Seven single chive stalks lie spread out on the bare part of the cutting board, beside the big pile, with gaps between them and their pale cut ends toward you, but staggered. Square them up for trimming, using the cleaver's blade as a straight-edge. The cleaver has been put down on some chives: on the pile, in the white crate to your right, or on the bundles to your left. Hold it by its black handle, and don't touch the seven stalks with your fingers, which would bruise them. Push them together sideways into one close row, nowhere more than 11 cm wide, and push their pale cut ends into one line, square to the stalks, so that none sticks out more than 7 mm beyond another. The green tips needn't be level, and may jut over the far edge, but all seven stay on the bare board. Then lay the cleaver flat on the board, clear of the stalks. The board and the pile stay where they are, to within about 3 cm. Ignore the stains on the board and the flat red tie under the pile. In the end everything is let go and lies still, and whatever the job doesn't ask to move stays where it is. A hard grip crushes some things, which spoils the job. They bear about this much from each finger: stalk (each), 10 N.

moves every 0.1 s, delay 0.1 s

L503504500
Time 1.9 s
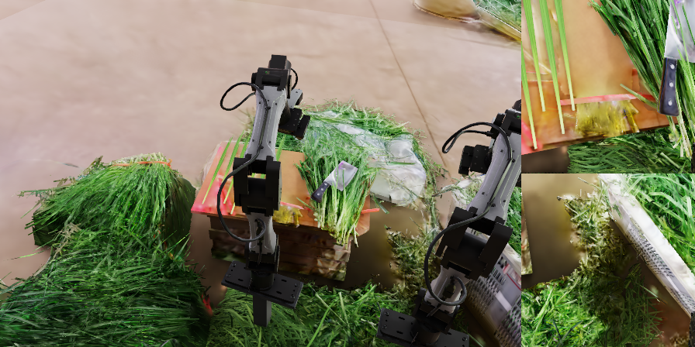C541 R635667435519587545593499463094 L516669483519587545592500461094

L505507501499501500500
L513517502499502499460
L519523504500503499460
L528534505499504498477
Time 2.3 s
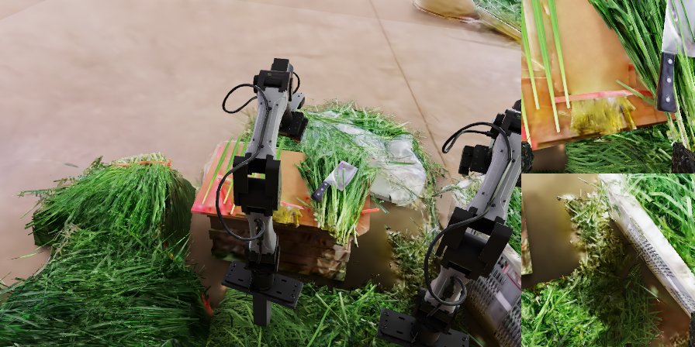C541 R635667435519587545593499463094 L519673483520589541591498459064

L533537507501504497500
L537538509502504496500
L538538511504504496500
L536533513505503495500
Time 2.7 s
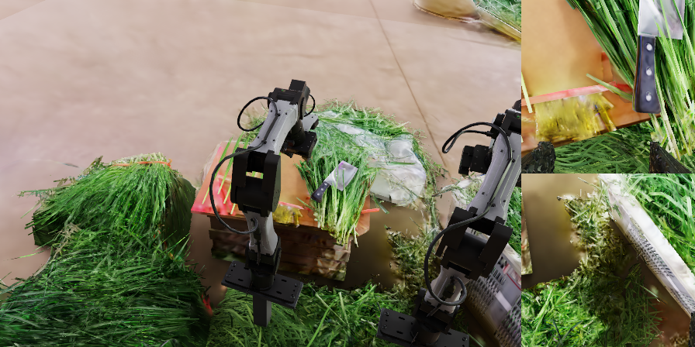C541 R635667435519587545593499463094 L530690481524592531587494452051

L533530515504503496500
L527524516504502496500
L524521515503501497500
L517515511503500497500
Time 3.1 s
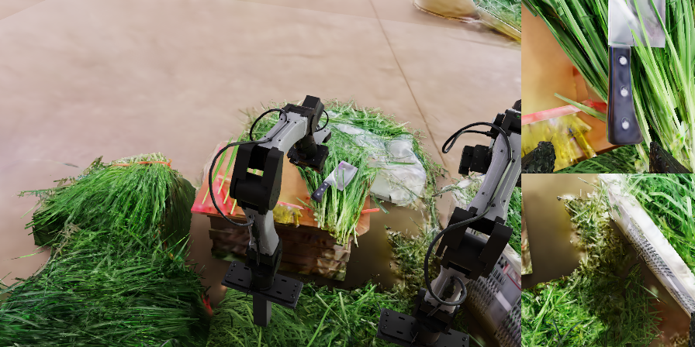C541 R635667435519587545593499463094 L539702483528591530585491448051

L513509508502500498500
L508504507
L506502505
L503501503
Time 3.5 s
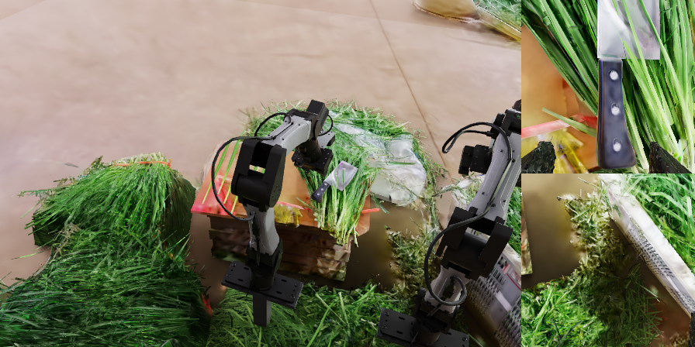C541 R635667435519587545593499463094 L542705484529591530584491447051

L502501502
L502501502
L502501502
L502501501
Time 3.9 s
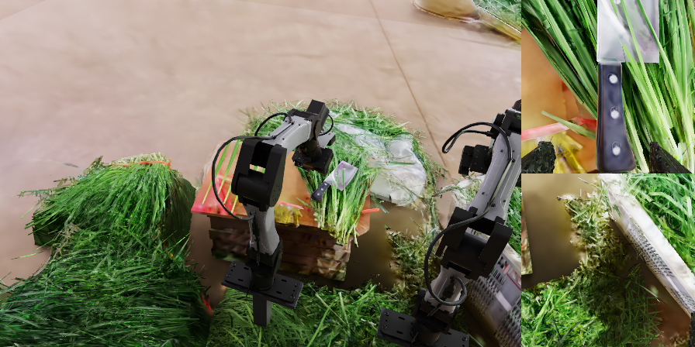C541 R635667435519587545593499463094 L543705485530590531584490447051

hold
hold
hold
hold
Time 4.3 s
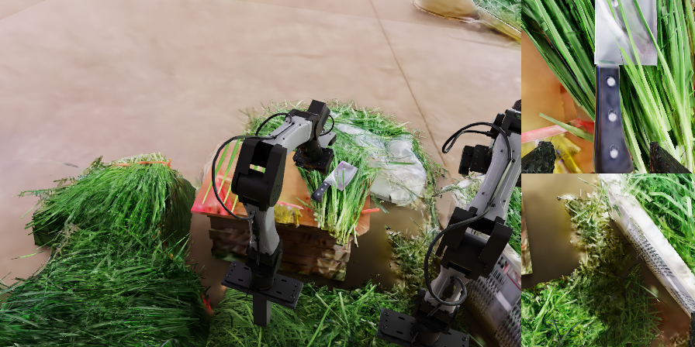C541 R635667435519587545593499463094 L543705485530590531584490447051

L500504500499500502500
L502506500498500504500
L505514501495500510500
L506518502492500514500
L506519503491500517500
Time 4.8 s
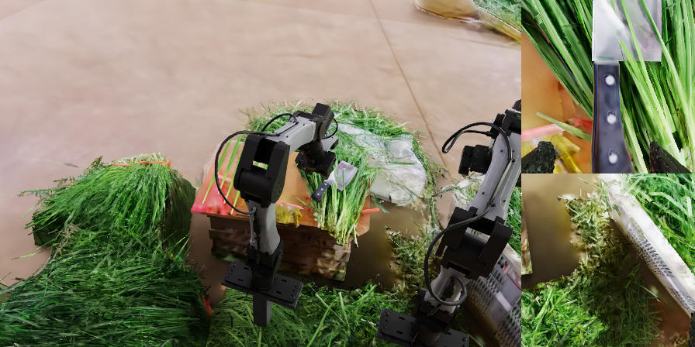C541 R635667435519587545593499463094 L545710485525593527584493447051

L503518503492499518500
L499517501494499515500
L496516500495498512500
L494508500497498508500
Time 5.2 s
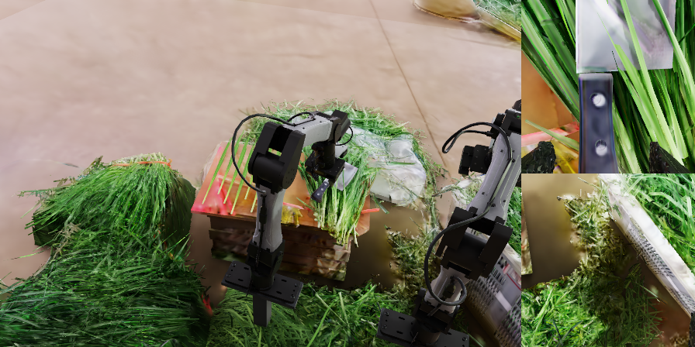C541 R635667435519587545593499463094 L549718486510597520584502445051

L494505501498498505500
L496504502
L497505502
L497506501
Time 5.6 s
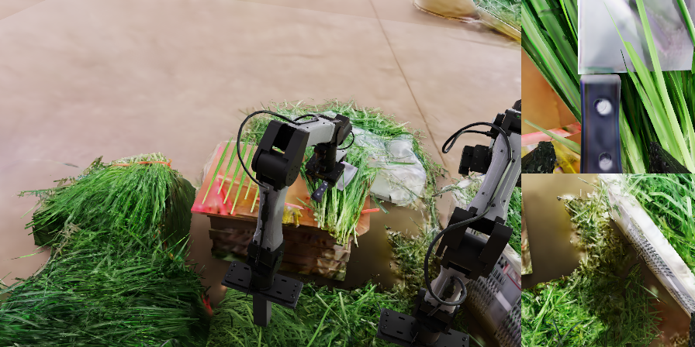C541 R635667435519587545593499463094 L548722487506598518584505446051

L497506501
L496508501
L496510500
L496509500
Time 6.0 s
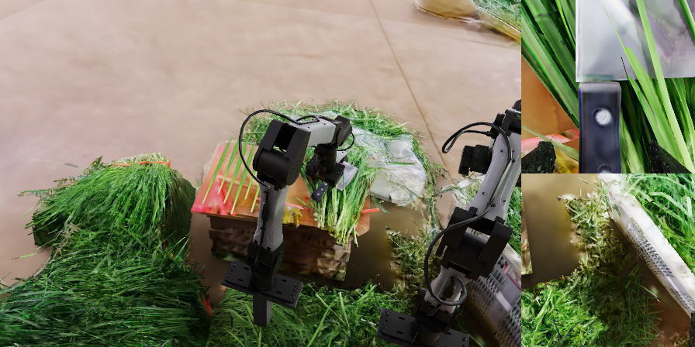C541 R635667435519587545593499463094 L548723487506598519584505446051

L496507500
L496506501
L495505500
L495504499
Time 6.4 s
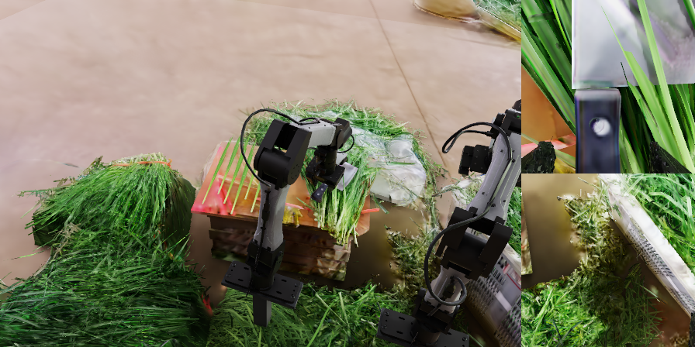C541 R635667435519587545593499463094 L549725488506598519584505446051

L495503499
L495502499
L494502499
L495502499
L495502498
L496502498
L496502498
L497501498
L497501498
L497501499
L497501499
L497500499
L498500499
L498500499
L498500499
L498500499
L498500499
L498500499
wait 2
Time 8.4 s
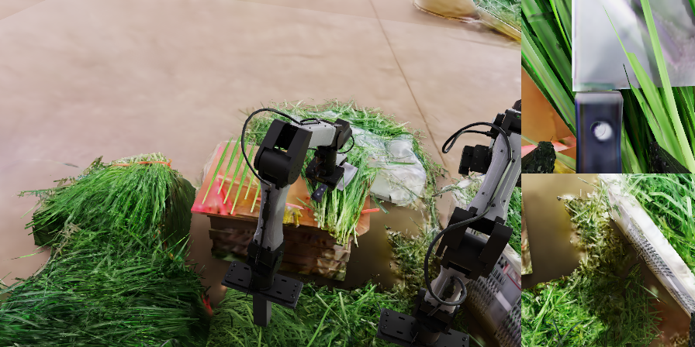C541 R635667435519587545593499463094 L548726488505598519584506446051

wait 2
L499500499500500500460
L500500499500500500460
L495501501501500502468
L496501501501500501471
